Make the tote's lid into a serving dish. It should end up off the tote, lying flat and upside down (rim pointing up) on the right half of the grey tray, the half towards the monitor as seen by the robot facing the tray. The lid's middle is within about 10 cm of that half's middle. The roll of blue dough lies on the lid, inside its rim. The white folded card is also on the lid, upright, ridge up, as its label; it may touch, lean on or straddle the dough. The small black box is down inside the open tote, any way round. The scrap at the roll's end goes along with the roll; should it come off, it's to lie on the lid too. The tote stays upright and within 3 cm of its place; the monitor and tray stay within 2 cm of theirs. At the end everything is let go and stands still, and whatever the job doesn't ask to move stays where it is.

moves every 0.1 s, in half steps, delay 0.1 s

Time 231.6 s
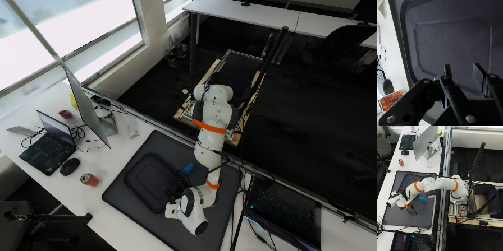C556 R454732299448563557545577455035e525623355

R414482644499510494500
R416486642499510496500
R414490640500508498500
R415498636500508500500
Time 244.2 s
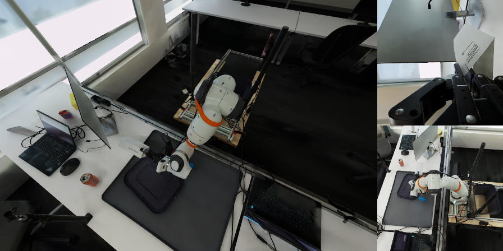C556 R423713343409504541504600498010e533611362

R602520401500448490490
R600522401500448490490
R598526402499448487490
R595532404499448485490
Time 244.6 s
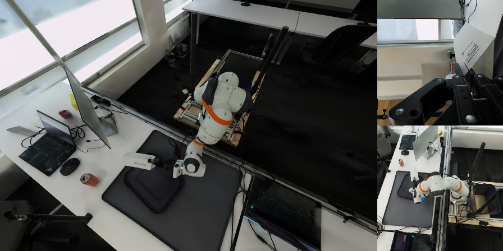C556 R437715325401504513504600500010e539609364

R579554431501456480490
R564574458502464476490
R541582493502476476490
R523582514502486476490
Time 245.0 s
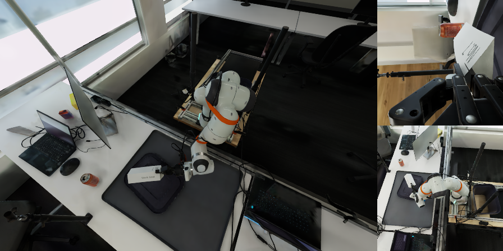C556 R448724313401512489512599502010e542609364

R511562521502494482490
R504542519501498486490
R502526517502500490490
R505518514502500490490
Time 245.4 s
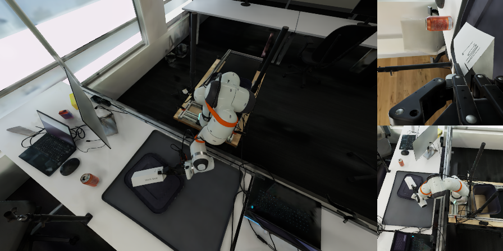C556 R448728314402515487515599502010e542609363

R505518514502502492490
R504516515502502492490
R503512515501502494490
R503508513
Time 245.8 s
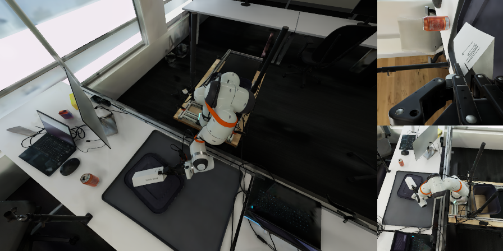C556 R448730314402518488517598502010e541610363

R502502507
R503498503
R502496500
R502496500
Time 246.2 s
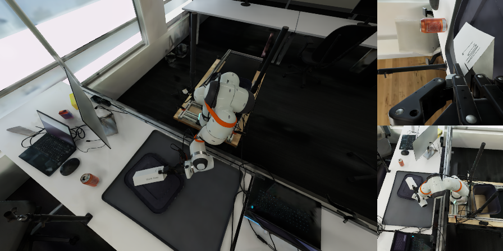C556 R449731315402519488518598503010e541609363

R502496500
R502496500
hold
hold
hold
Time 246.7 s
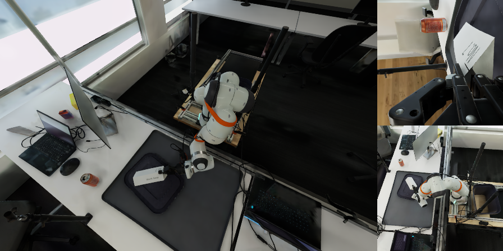C556 R449730315403519488519598502010e541609364

hold
hold
R498510501502500490520
R498520501502500482520
R496526501504500474520
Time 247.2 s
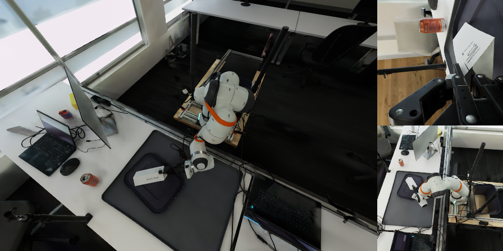C556 R449733316404524488524597502023e539608364

R494526499505498472511
R493526496507498471500
R493526494507498471500
R495528495507496471500
